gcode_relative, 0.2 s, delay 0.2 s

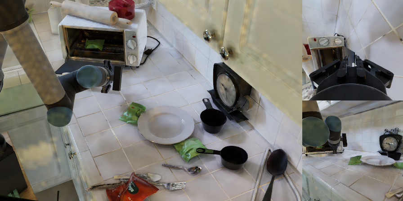R 537 -91 72, 72 40 -57, -50 -27 -82, 22. Camera -287 -983 903, 60 50 -62, 63 -78 -1

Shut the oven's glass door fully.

G91 G1 X4.5 Y2.8 Z10.6 A-0.6 B0.7 C0.0 S22.1
